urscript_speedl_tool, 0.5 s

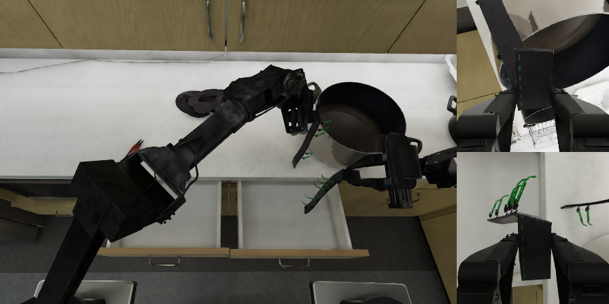R 296 498 203, -49 84 23, 1 -26 97, 27. L 215 478 361, 56 80 22, 1 -27 96, 27. Camera 766, 1 89 46, 100 -1 0

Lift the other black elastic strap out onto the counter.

speedl(in_tool([0.000, 0.000, 0.000, 0.00, 0.00, 0.00]), a=5) # right
rq_move(206) # right
speedl(in_tool([-0.001, -0.001, 0.000, 0.00, 0.00, 0.00]), a=5) # left
rq_move(203) # left
